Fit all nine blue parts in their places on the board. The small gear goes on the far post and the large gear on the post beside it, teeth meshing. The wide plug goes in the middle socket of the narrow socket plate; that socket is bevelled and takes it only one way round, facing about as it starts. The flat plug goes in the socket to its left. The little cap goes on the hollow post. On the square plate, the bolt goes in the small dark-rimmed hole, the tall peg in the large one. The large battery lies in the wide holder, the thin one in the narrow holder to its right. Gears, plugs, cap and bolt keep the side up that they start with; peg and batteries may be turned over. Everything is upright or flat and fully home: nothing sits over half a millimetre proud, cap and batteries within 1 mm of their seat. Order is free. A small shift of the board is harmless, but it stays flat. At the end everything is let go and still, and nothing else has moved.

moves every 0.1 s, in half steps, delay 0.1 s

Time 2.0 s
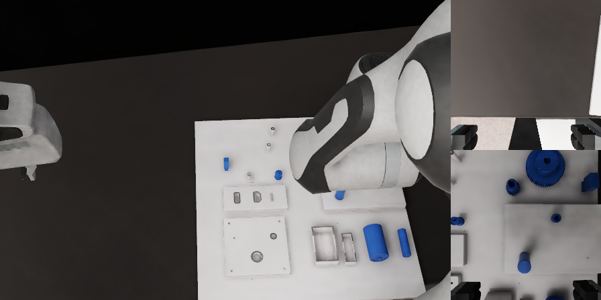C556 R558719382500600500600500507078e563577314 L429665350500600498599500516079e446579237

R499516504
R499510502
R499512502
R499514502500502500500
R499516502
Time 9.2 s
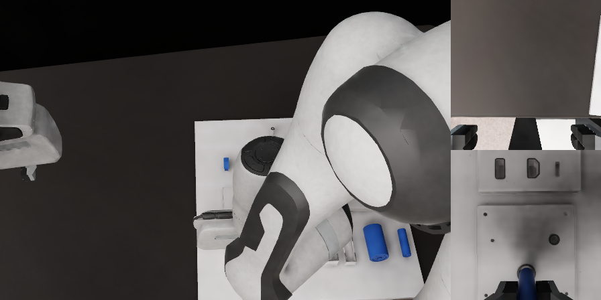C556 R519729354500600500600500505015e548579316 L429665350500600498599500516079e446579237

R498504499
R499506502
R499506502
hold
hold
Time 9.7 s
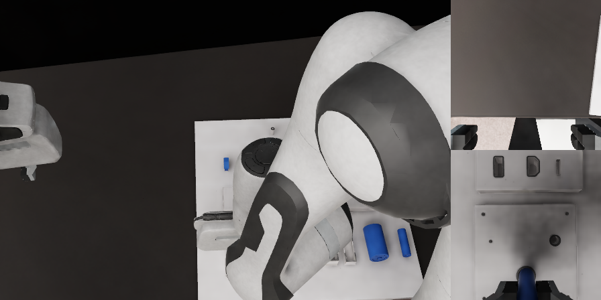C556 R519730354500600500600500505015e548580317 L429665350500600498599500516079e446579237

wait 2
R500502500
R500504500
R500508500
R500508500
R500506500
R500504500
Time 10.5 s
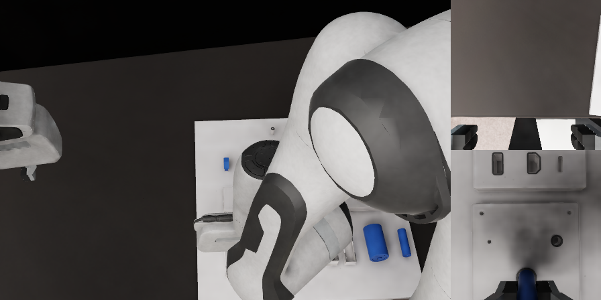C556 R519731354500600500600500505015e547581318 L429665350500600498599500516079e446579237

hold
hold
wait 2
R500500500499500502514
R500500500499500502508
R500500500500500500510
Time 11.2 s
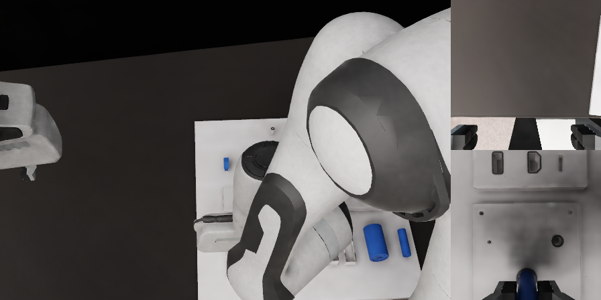C556 R519731354499600500600501505026e546581319 L429665350500600498599500516079e446579237

hold
hold
hold
hold
R500486500
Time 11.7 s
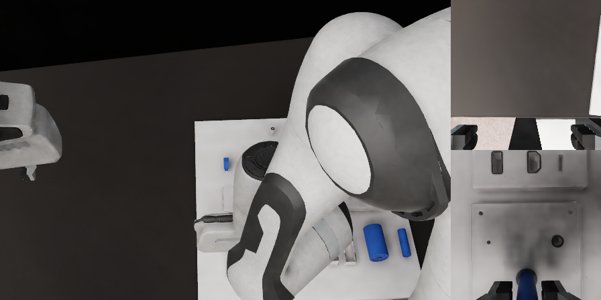C556 R519732354500600500600500505024e547580317 L429665350500600498599500516079e446579237

R498472499
R504452501
R506442500
R534442513498498499521
R558446524498498499521
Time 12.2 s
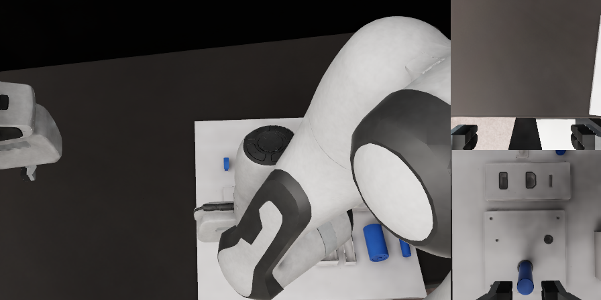C556 R520722355500600500600500505030e553576308 L429665350500600498599500516079e446579237

R575468530498498501510
R572484524
R568494518498498499500
R544494512
R545494508498500499500
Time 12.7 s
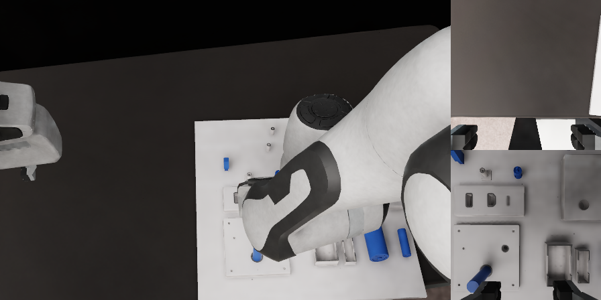C556 R538715362500600498600500506044e560573297 L429665350500600498599500516079e446579237

R554500506498498499500
R578500511
R550500507
R542504499498498499500
R552508493
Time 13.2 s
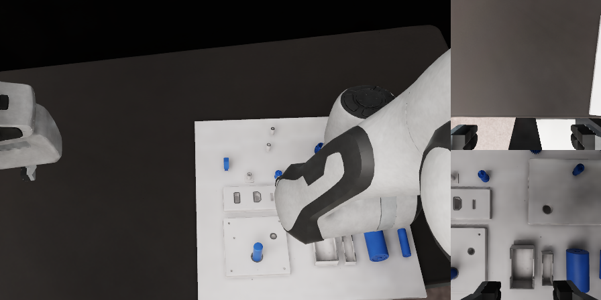C556 R550715363500600497600500508044e563573297 L429665350500600498599500516079e446579237

R578510496496498499500
R550506499
R536514495
R536520491
R550526491
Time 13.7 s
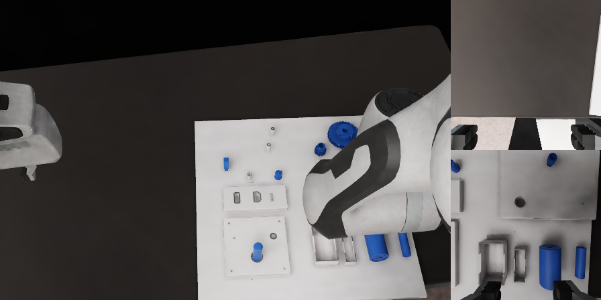C556 R564718361500600495600500508044e565573299 L429665350500600498599500516079e446579237

R535516495
R515518498
R509520498
R511524497
R511520499
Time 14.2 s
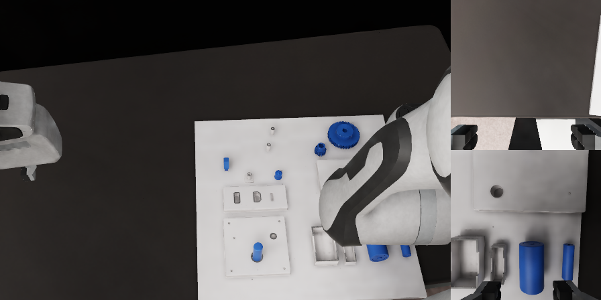C556 R569723360500600495600500508044e566574305 L429665350500600498599500516079e446579237

R508514500
R506510500
R504510501
R502512501
R501518502
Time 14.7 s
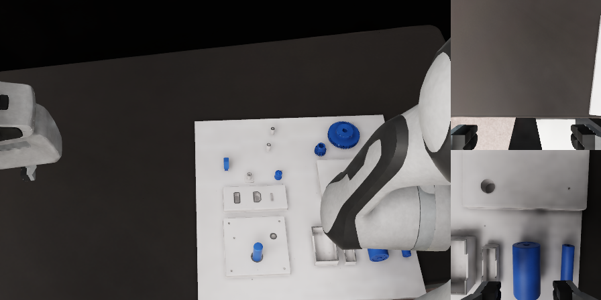C556 R571725360500600495600500508044e566576310 L429665350500600498599500516079e446579237

R499512502
R499504502
hold
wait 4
R500512500498498499500
R500520500
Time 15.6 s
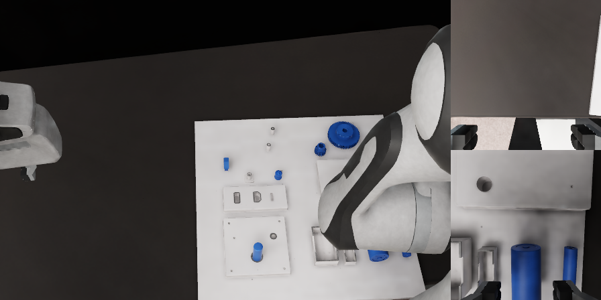C556 R571727360500600495600500509044e566577314 L429665350500600498599500516079e446579237

R500524500
R499514502
R500510500
R501512502
R501518502
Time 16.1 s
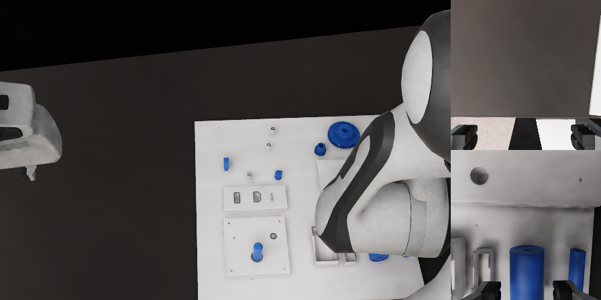C556 R571731359501600494600500509044e566579320 L429665350500600498599500516079e446579237

R501516502
R499512502
R499506502
R499506502
R499504502498500499495
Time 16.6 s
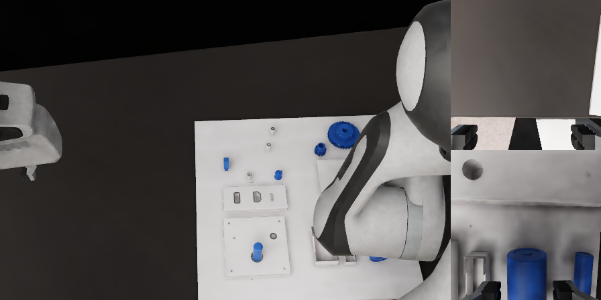C556 R571733360501600494600500509044e566580323 L429665350500600498599500516079e446579237

R500502500498500499495
R499502502500500500490
R499502502500500500490
R500502500500500500490
R501502498500500500490
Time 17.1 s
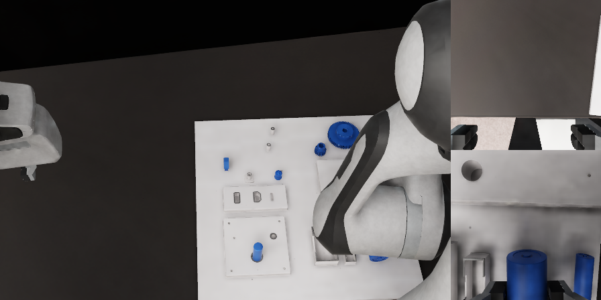C556 R571734360501600494600500509032e566581324 L429665350500600498599500516079e446579237

R501502498500500500495
R501502498500500500495
R501502498500500500495
R501502498500500500505
hold
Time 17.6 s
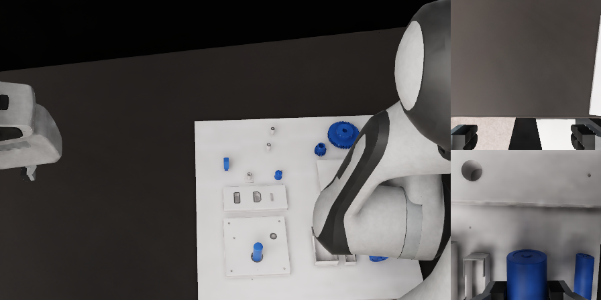C556 R571734360501600494600500509032e566580321 L429665350500600498599500516079e446579237

hold
R500490500
R500480500
R490460499
R480448499
R457452497500504500500
R443462497
R452480500
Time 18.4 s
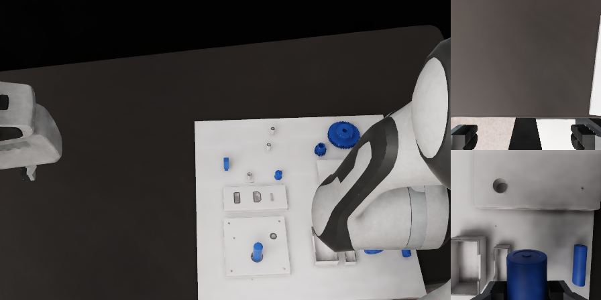C556 R565724359501600494600500508032e565575310 L429665350500600498599500516079e446579237

R454490500500502500500
R459496499
R449496499500504500500
R463496500
R479502503
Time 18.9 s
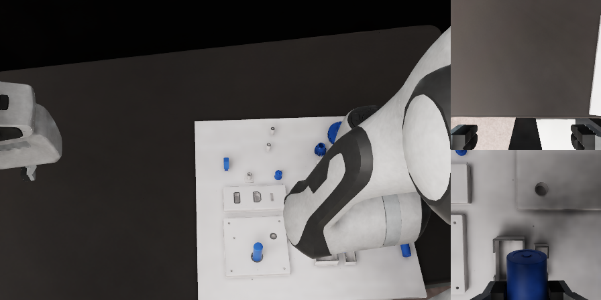C556 R552723359501600494600500506032e562575307 L429665350500600498599500516079e446579237

R485508502
R481512501
R483510502
R487506503
R491508504
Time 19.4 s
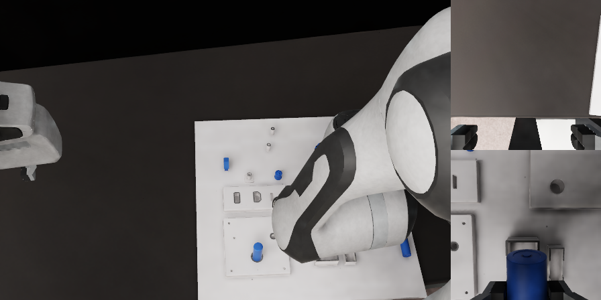C556 R549725359501600493600500506032e560576310 L429665350500600498599500516079e446579237

R495512503
R498514501
R499508502
hold
R499496504
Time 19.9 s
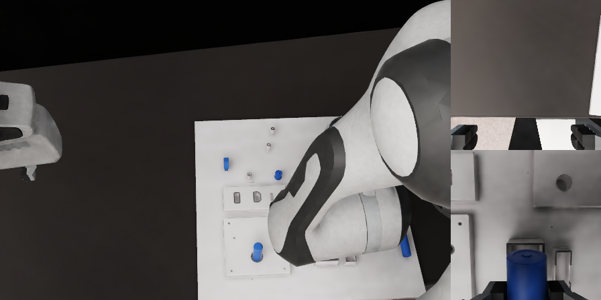C556 R549728359501600493600500505032e558577314 L429665350500600498599500516079e446579237

R499496504
R499496502
hold
hold
hold
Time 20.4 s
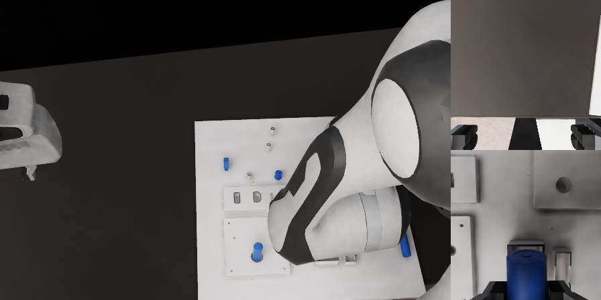C556 R548727359501600494600500505032e558577314 L429665350500600498599500516079e446579237

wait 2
R500502500
R500506500
R500506500
R499508502
R499506502
R499506502
R499508502
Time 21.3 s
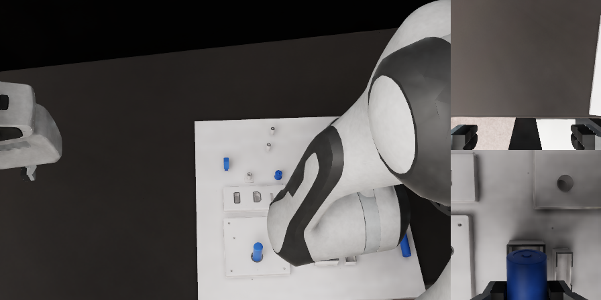C556 R548728359501600494600500506032e558578316 L429665350500600498599500516079e446579237

R499512502
R499514502
R499516502
R499514502
R499514502
